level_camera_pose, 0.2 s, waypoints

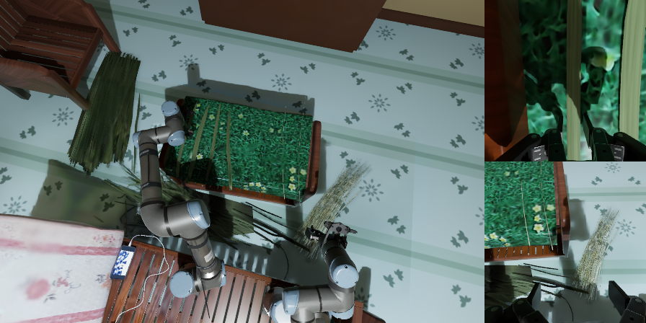R 329 1071 56, 10 89 45, 97 1 -24, 88. L -324 1299 576, 0 100 0, 97 0 -22, 30. Camera 1696, 0 95 31, 100 0 0
R582768264510589545597501476088 L419825394500600500597500478030

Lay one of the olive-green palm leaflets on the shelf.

L419824394500600499597500478000
